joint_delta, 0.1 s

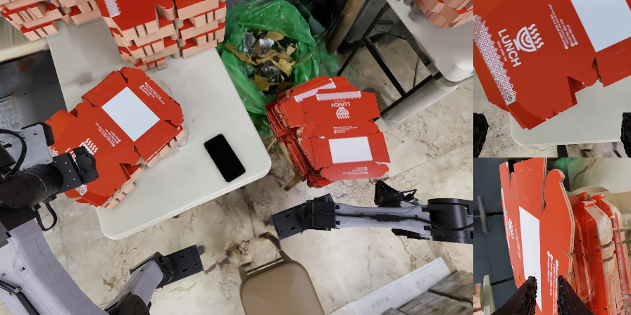R joints -115 148 68 -24 -63 -16, 4 -576 41, 85 -29 -44, -42 13 -90, 17. L joints 13 77 100 -83 7 11, 279 277 471, 49 1 -87, 0 -100 0, 94. Camera 42 -11 984, 25 -9 -96, -34 -94 0

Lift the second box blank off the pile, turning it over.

R499504504479499495501
